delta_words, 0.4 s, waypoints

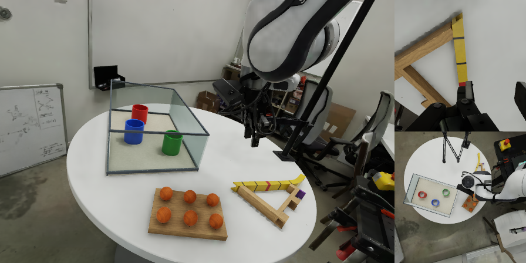R 219 226 486, 29 95 9, -21 -3 98, 44. Camera 397, 11 44 89, 97 -25 0

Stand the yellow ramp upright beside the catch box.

R right 34 down 68 near 49 tipnear 3 cw 39 tipright 5 close 1
